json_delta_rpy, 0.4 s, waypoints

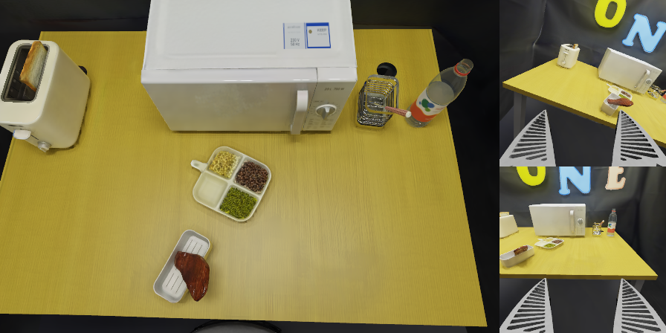R 209 -260 166, 92 0 -39, 0 -100 1, 119. L 211 263 176, 93 1 -37, 14 -93 33, 119. Base. Camera 523 -84 797, 31 4 -95, 2 -100 -3

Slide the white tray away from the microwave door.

{"left": {"position": {"x": -0.1, "y": 0.0, "z": -0.2}}, "base": {"forward": 19.6, "left": 0.0, "turn_left": 0.0}}
